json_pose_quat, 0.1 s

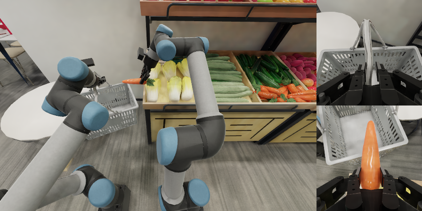R 514 62 407, -5 45 -89, 99 11 0, 33. L 434 306 428, 67 24 -71, 37 -93 4, 17. Camera -102 -26 827, 69 -2 -72, -1 -100 2
{"right": {"position": [0.514, 0.062, 0.407], "rotation": [0.172, -0.649, -0.725, -0.154], "gripper": 0.033}, "left": {"position": [0.434, 0.306, 0.428], "rotation": [0.055, -0.905, -0.183, -0.379], "gripper": 0.017}}

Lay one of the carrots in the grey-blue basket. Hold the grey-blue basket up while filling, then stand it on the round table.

{"right": {"position": [0.514, 0.141, 0.399], "rotation": [0.189, -0.612, -0.753, -0.151], "gripper": 0.000}, "left": {"gripper": 0.000}}
